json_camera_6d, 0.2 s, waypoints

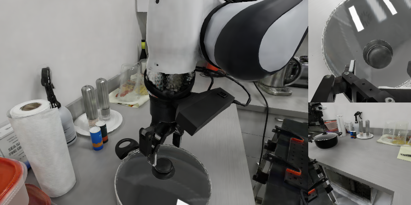R 26 123 410, -1 88 47, -72 32 -62, 80. Camera 486, 1 -88 -47
{"arm": {"position": [0.026, 0.123, 0.410], "rotation": [0.699, 0.343, -0.628, -0.715, 0.324, -0.620], "gripper": 0.080}}

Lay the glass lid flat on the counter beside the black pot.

{"arm": {"position": [0.021, 0.136, 0.418], "rotation": [0.699, 0.341, -0.628, -0.715, 0.321, -0.621], "gripper": 0.075}}
